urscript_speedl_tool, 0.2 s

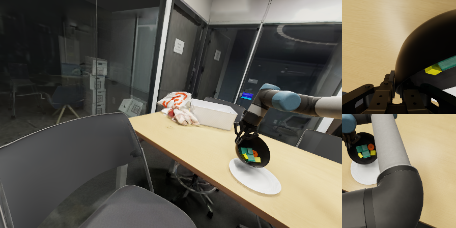R 412 301 633, -23 97 -6, 86 17 -48, 6. Camera 442, 6 33 94, 98 -18 0

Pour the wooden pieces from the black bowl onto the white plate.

speedl(in_tool([-0.001, 0.002, -0.001, 0.00, 0.00, 0.00]), a=5)
rq_move(254)
